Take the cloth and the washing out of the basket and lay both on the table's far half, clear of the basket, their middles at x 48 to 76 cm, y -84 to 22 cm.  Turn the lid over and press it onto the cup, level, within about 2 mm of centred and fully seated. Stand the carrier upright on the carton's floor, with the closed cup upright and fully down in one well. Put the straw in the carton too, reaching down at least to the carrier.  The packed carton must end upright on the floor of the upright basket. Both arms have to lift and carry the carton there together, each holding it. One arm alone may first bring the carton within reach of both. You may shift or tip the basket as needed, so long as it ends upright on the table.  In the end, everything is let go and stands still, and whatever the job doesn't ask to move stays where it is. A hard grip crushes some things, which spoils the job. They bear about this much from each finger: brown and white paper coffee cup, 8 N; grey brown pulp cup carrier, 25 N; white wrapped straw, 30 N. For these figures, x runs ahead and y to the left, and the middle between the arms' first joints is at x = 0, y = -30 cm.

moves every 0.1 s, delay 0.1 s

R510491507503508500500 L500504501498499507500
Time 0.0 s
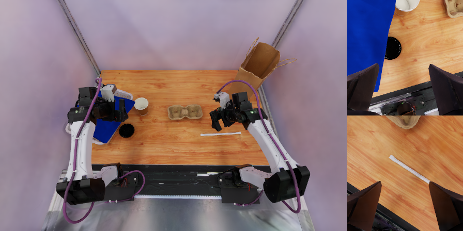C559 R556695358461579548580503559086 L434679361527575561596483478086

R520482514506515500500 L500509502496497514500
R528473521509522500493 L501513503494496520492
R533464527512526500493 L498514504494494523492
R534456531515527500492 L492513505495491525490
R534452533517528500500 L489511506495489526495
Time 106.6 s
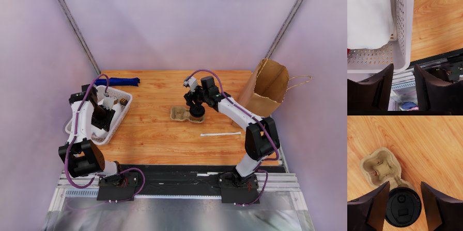C559 R521699395442561554560487579057 L413699352506599514593500464036

R487514497486475483489
R486514495485475483494
R488514493485476484489
R489514489486478485493
R491513485486480487495
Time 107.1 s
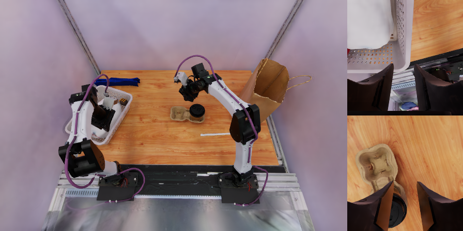C559 R517700402445577533536487592044 L413699352506599514593500464036

R495512482488485491500
R496510484489487492494
R495510485490488493494
R491507490491487493495
R490509491491486493500
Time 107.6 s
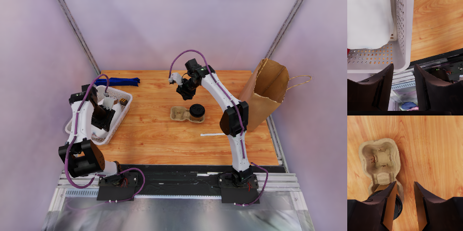C559 R514701402450585517518491598033 L413699352506599514593500464036

R494510487491489494500
R500511483491493495500
R504511479490496496500
R502507485493497497500
R499505489495497499500
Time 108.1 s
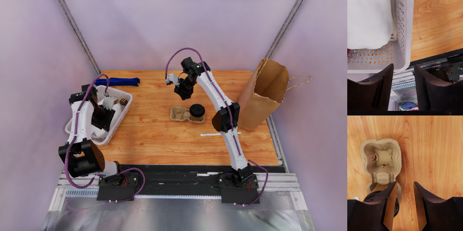C559 R512702402454588509509495599033 L413699352506599514593500464036

R498504491496498499500
R498506493496498499500
R497506494497498500500
R497505497
R498502498
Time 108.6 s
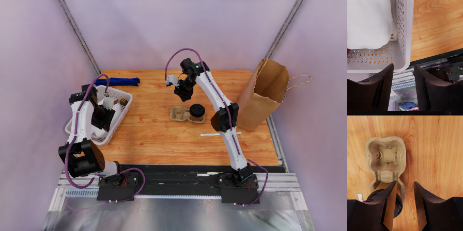C559 R512703400455589506507497600033 L413699352506599514593500464036

hold
hold
hold
hold
R500497502
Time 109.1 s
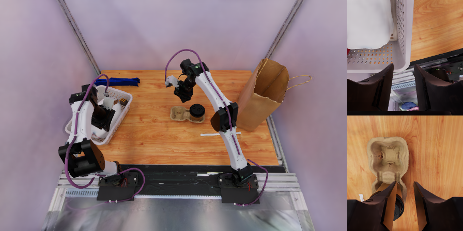C559 R512704399455589503506500600033 L413699352506599514593500464036

R500496502
R500496502
R500496501
R500493501
R500493501
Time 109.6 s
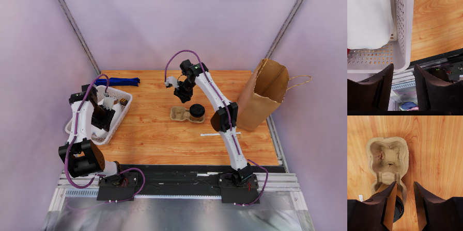C559 R512705399455589503506500600033 L413699352506599514593500464036

R500493501
R499508500501502496500
R497523500500503492500
R497529499499503491500
R498538500499504489500
R500542502499505489500
R504542504499506489500
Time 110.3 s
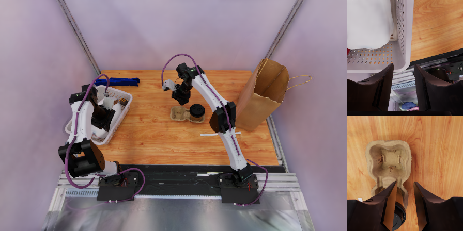C559 R509711398460591502506500600033 L413699352506599514593500464036

R505538505500505491500
R505534506501505493500
R505534504500504493500
R505524504500504495500
R503517505501503496500
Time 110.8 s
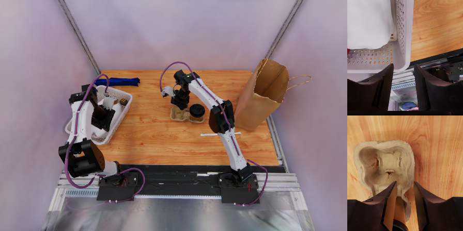C559 R510722398466594502508501600033 L413699352506599514593500464036

R503518504501503496500
R505520501500503495500
R506521500499503495500
R505518501500502496500
R504517502500502496500
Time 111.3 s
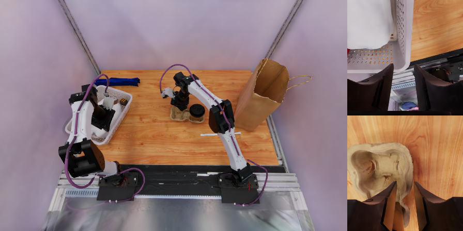C559 R510726398467594503509500600033 L413699352506599514593500464036

R505515501500502496500
R505512501500502496500
R505511500500502496500
R505510500499502496494
R505509500499502496494
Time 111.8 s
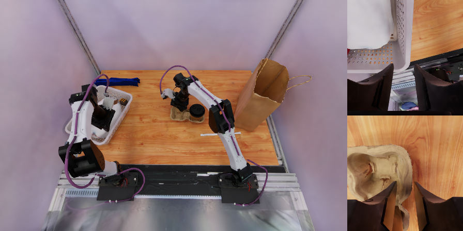C559 R510728399467594503509500600033 L413699352506599514593500464036

R505508500499502496488
R505508499499502496488
R504507499499502497490
R502507498
R501507498
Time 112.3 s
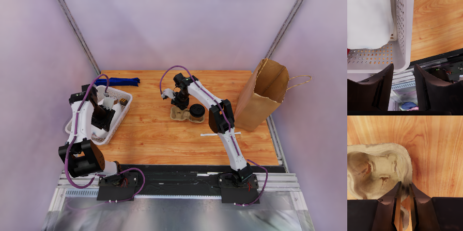C559 R511728399469595504510499599016 L413699352506599514593500464036

R501507498
R501506498
R501506498498500499494
R501506498498500499494
R501506498499500499495
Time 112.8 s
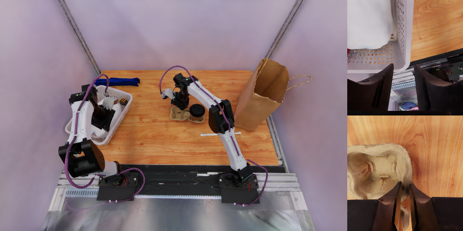C559 R511728399469595505511498599015 L413699352506599514593500464036

R501506498499500499504
R501506498
R501505498
R501505498
R501505498
R501505498
R501505498
R501505498
R501505498
R501505498
R501505498
R501505498
R501505498
R501505498
R501505498
R501490498499499500500
R501475498499499501500
R503461498500500503500
R504447498501501504500
R514435496504508507500
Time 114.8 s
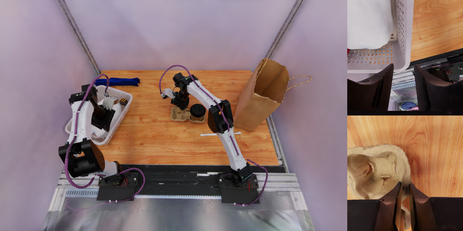C559 R512727398471596503511501599013 L413699352506599514593500464036

R522425497508513510504
R531420495510519512504
R525423503513517513500
R524419509517519514500
R525423509518521514500
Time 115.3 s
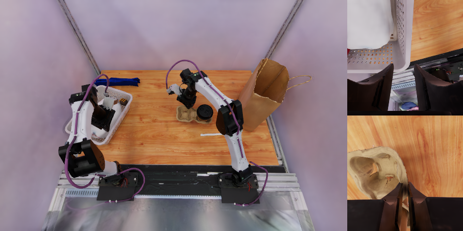C559 R520713393469595507525501597011 L413699352506599514593500464036

R532426502516524514500
R526434505515519512500
R529428508517520512500
R530427507518521512500
R536426502517525512500
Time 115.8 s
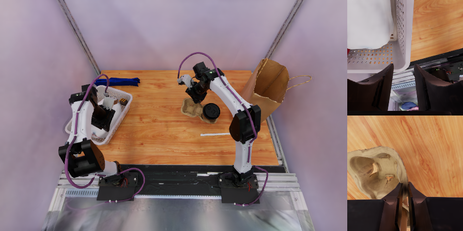C559 R530698392465591523547496588011 L413699352506599514593500464036

R530435503516520510500
R531430503517521510500
R532431501517521510500
R539429498517524511500
R546422496518527511500
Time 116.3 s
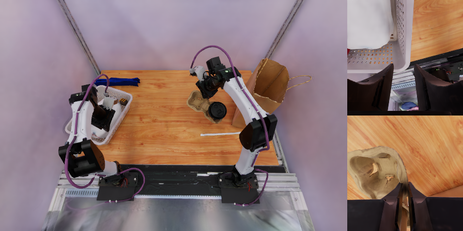C559 R540684391467585540567492574011 L413699352506599514593500464036

R535433497516521509500
R533433495516520509500
R534433493516521509500
R541423492517525510500
R535427493518520508500
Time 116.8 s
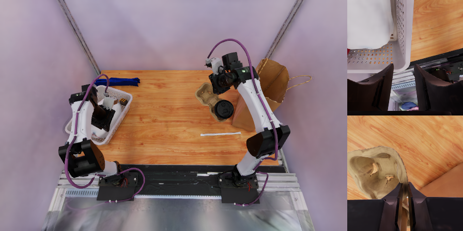C559 R551673390472581552582493556011 L413699352506599514593500464036

R536421491519521509500
R537424488519521508500
R530436489516517507500
R535433487517519507500
R537429484517521507500
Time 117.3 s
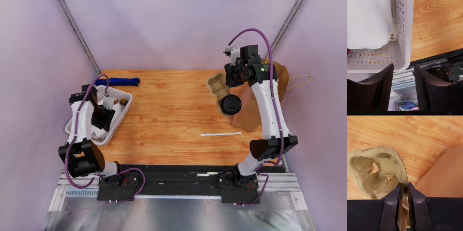C559 R564656390482573566595494531011 L413699352506599514593500464036

R532436486516517506500
R541434485518520505500
R546443484516521504500
R552445482516521503500
R554444483518521501500
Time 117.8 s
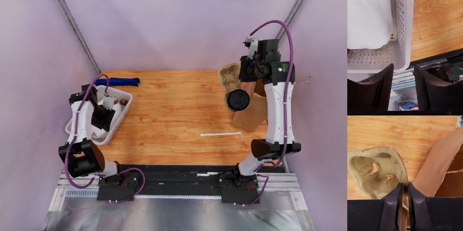C559 R574644387492566574599498512011 L413699352506599514593500464036

R551452484517518500500
R536459486515513499500
R536456485516512498500
R537450484518512497500
R544446482520515496500
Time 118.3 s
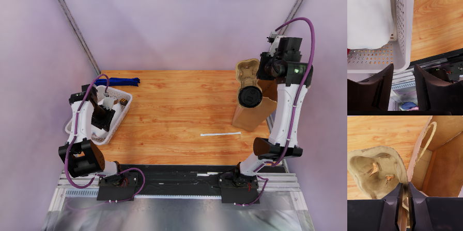C559 R592637386509561579599498489011 L413699352506599514593500464036

R536451484518512496500
R534453487518511496500
R537450490519511495500
R541449491520512495500
R543454503519511495500
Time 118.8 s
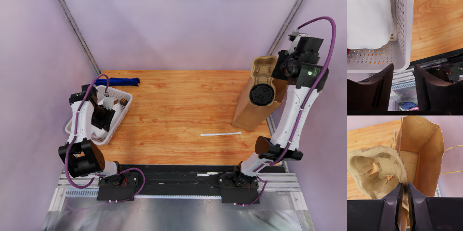C559 R605632383522557580597498475011 L413699352506599514593500464036

R537461511518508494500
R531464516517505494500
R525466516517502494500
R519466514516501494500
R516466513516500494500
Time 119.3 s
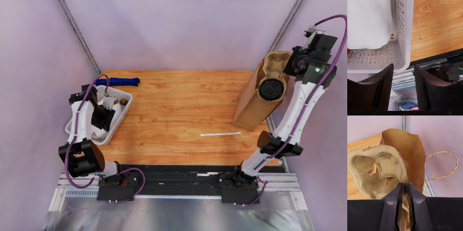C559 R620631387532551580593499464010 L413699352506599514593500464036

R513468512514500494500
R512468510514500494500
R512469508513500494500
R511468506513500494500
R511468505512500494500
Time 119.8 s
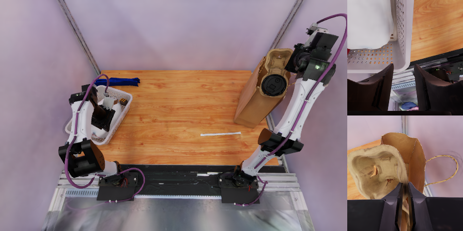C559 R623631393532549581593500464010 L413699352506599514593500464036

R511468504512500494500
R510467502512501493500
R508465499513501493500
R506463496513501493500
R505463496512501493500
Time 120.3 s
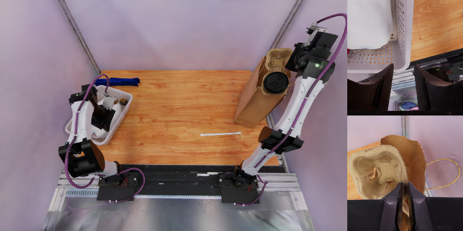C559 R625633396531549582593501464011 L413699352506599514593500464036

R505464494512501493500
R505464494512501493500
R504465494511500494500
R501469493509500495500
R498474492507499496500
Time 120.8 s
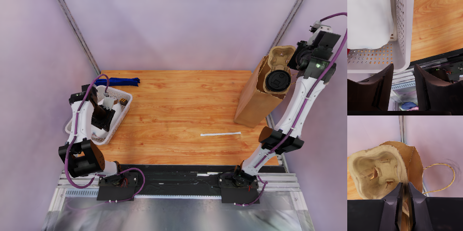C559 R627629396533544583593500463011 L413699352506599514593500464036

R495482494505499497500
R496493497
R498501500
R500508503
R501511505497499502500
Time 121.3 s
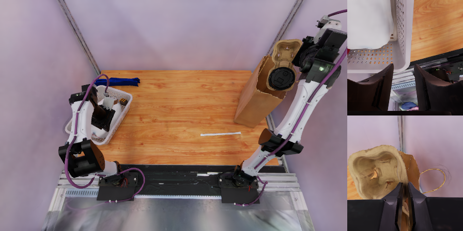C559 R626621394535535587593499463011 L413699352506599514593500464036

R501511504497499502500
R501511504497500502500
R501511504497500502500
R502510503497500501500
R502508503
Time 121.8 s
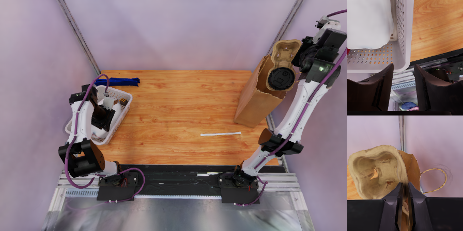C559 R626622394534536587593499464010 L413699352506599514593500464036

R501506502
R501504501
hold
hold
R499500498
